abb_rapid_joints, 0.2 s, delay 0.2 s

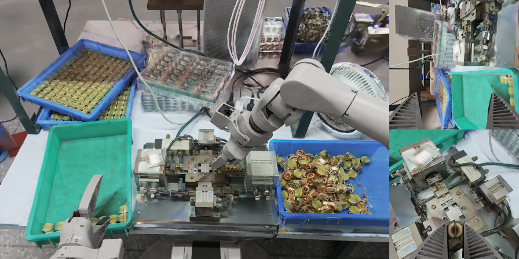R joints -5 -46 -75 -107 86 -74 -2, 527 -30 158, 22 36 -91, 86 -51 0, 24. L joints 154 -18 -13 -164 81 -21 -25, 361 258 211, 93 0 -36, -36 -3 -93, 119. Camera -39 -3 911, 67 4 -74, 4 -100 -2
T_ROB_R: MoveAbsJ [-5.4,-45.5,-75.0,-107.0,86.0,-73.9,-1.8], vmax, fine, tool0;
T_ROB_R: g_MoveTo 24.5;
T_ROB_L: MoveAbsJ [153.7,-18.4,-13.2,-163.6,81.3,-20.6,-25.2], vmax, fine, tool0;
T_ROB_L: g_MoveTo 118.8;

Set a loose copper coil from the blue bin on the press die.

T_ROB_R: MoveAbsJ [-1.9,-39.1,-82.5,-100.1,86.7,-68.6,-2.5], vmax, fine, tool0;
T_ROB_R: g_MoveTo 0.0;
